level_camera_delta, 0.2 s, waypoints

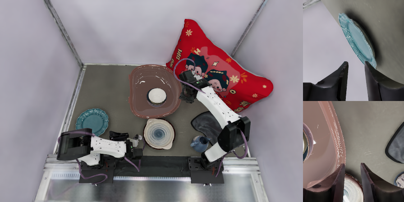R 216 801 476, 15 88 45, 91 6 -41, 25. L -215 896 290, -31 50 81, -2 84 -53, 25. Camera 977, 2 87 50, 100 -2 0

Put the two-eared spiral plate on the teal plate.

R532504476499501503501 L540514481475515494499
